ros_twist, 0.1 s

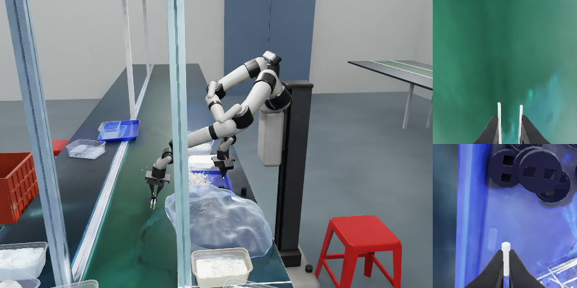R 243 148 66, -1 0 -100, 99 16 -1, 3. L 560 315 68, 22 0 -98, -98 3 -22, 13. Camera 449 1797 833, -10 -93 -34, -99 10 0

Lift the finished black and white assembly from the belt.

right_twist: {linear: {x: 0.022, y: -0.076, z: 0.016}, angular: {x: 0.01, y: -0.03, z: 0.30}}
right_gripper: {position: 0.000}
left_twist: {linear: {x: 0.000, y: 0.000, z: 0.000}, angular: {x: -0.03, y: -0.02, z: -0.01}}
left_gripper: {position: 0.007}
